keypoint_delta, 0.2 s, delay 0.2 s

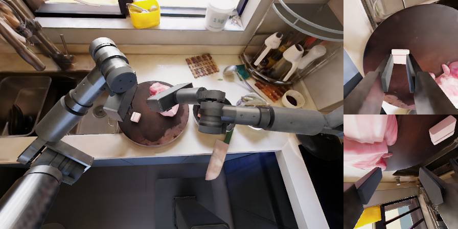R -43 527 305, -54 74 40, -76 -22 -61, 50. L -146 536 250, -5 100 2, 24 0 97, 17. Camera 654, 5 92 40, 100 -5 0

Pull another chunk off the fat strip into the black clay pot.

R480544477441461508472476465 L500500500499500496501500504
